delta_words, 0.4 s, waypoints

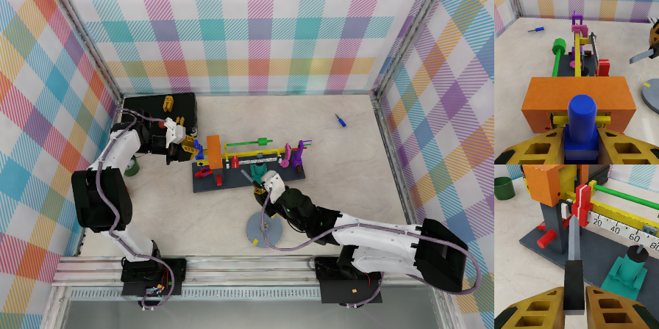R 30 801 375, -62 38 69, 74 -1 67, 13. L -172 759 498, 93 34 12, 13 0 -99, 20. Camera 960, -1 87 50, 100 1 0

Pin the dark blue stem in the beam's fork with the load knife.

R down 1 tipaway 0 close 13 L down 4 ccw 1 close 20
